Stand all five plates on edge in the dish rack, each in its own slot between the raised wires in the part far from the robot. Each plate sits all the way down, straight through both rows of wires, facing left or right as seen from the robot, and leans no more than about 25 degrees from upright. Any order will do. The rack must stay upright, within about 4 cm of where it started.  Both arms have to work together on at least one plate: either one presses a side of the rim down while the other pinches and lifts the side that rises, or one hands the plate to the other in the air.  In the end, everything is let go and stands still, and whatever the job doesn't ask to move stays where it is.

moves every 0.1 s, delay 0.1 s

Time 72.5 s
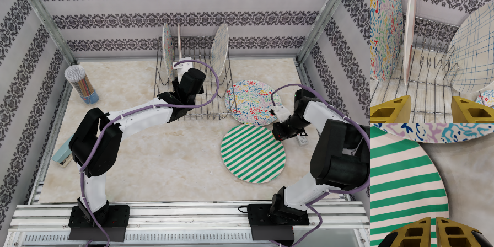C560 R588703352490599513594505533002 L502661396511539592597475499034

L501522441480504491500
L500526440480504491506
L499529440479504491506
L498530442480504492500
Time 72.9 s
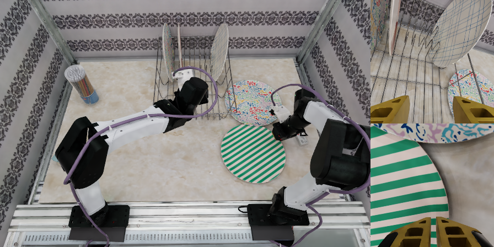C560 R588703352490599513594505533002 L507661382523545586592460496038

L498533443480504491500
L499535443480504491500
L499536446480504492500
L501536448481503491505
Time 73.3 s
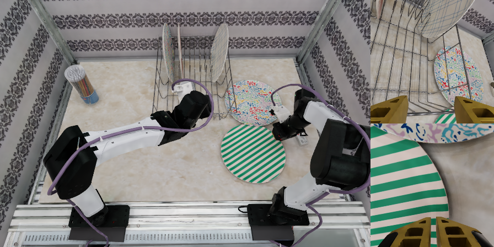C560 R588703352490599513594505533002 L511665367536551578585447496039

L501537450481503490506
L501535453483503489500
L502535455483503488500
L504535456483502487500
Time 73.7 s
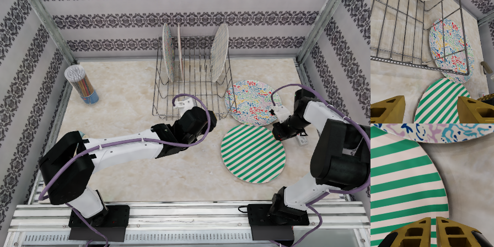C560 R588703352490599513594505533002 L516674353548557567576436500044

L505533458483502488500
L506535459483502488500
L506537460483503487500
L504540461483503489500
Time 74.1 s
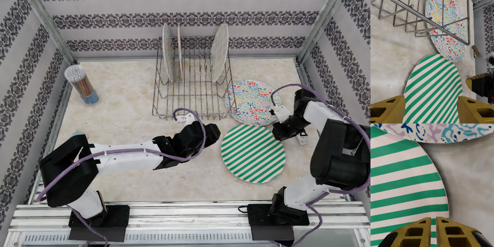C560 R588703352490599513594505533002 L520680344558556560567426505044

L504543461482503491500
L505543464482502493500
L502543467483502495500
L498541470484502497500
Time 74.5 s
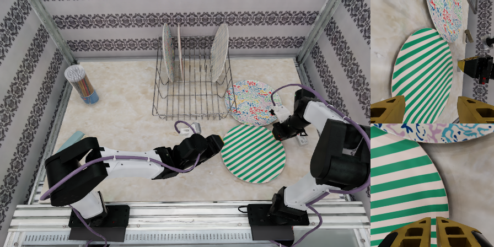C560 R588703352490599513594505533002 L525685335569552551555417511044

L493535477487501500500
L492532479489501501500
L492532480489501502500
L490535480490501504500
